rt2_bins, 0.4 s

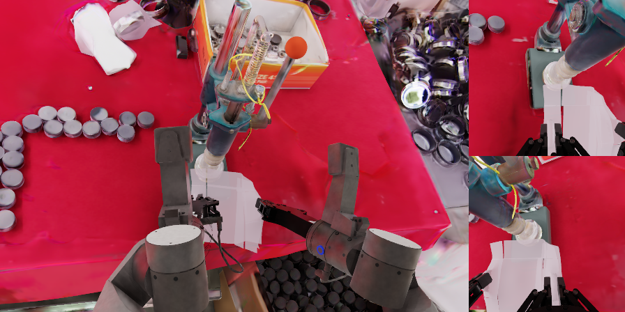R 414 82 96, 51 49 -71, 30 -87 -39, 9. L 382 202 98, 69 -8 -72, 25 -91 34, 9. Camera 83 243 718, 55 -12 -83, 19 -95 26

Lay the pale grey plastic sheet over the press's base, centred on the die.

0 136 137 115 127 127 128 255 136 138 116 128 128 128 255
